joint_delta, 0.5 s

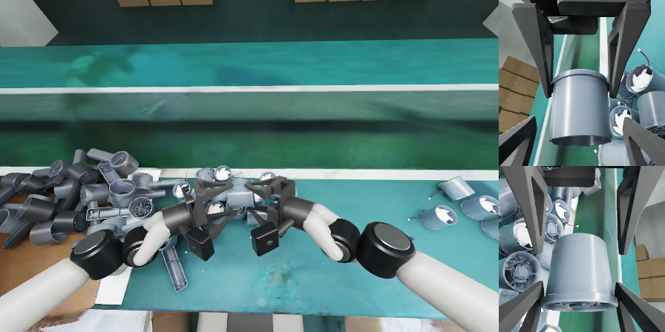R joints -21 61 -49 -122 -23 -12 -12, 412 -14 177, 42 83 -37, 57 8 82, 60. L joints -6 64 -35 -125 -21 -20 -9, 404 33 179, 45 -86 -23, -57 -8 -82, 71. Camera 259 -25 581, 50 4 -87, 2 -100 -3

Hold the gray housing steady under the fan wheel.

R483519502497458466477485 L468637508440530507468501
